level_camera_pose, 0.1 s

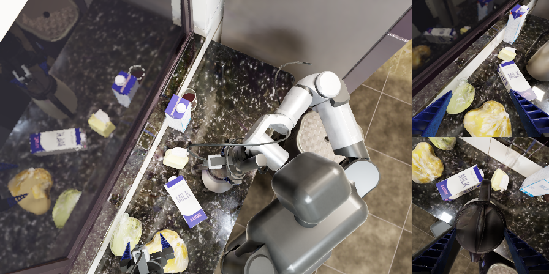R 71 1258 204, -41 91 -5, -12 0 99, 84. L -188 1256 -41, -23 59 77, 97 4 25, 103. Camera 1541, 1 97 24, 100 -1 0
R518814301459591495488500599084 L453814240477559577597504525103

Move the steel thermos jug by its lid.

R518814300458591493483500599043
